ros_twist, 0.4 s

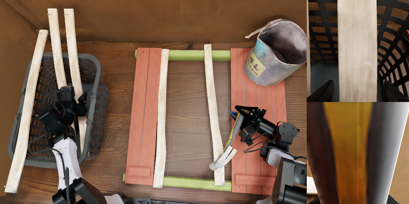R 380 -177 171, 53 85 0, 42 -26 87, 36. L 431 444 198, 86 -4 -51, -3 -100 3, 52. Camera 156 7 1128, 26 13 -96, 4 -99 -13

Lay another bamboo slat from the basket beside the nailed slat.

right_twist: {linear: {x: 0.000, y: 0.000, z: 0.000}, angular: {x: 0.00, y: 0.00, z: 0.00}}
right_gripper: {position: 0.000}
left_twist: {linear: {x: 0.009, y: -0.002, z: -0.006}, angular: {x: 0.00, y: 0.00, z: 0.00}}
left_gripper: {position: 0.050}
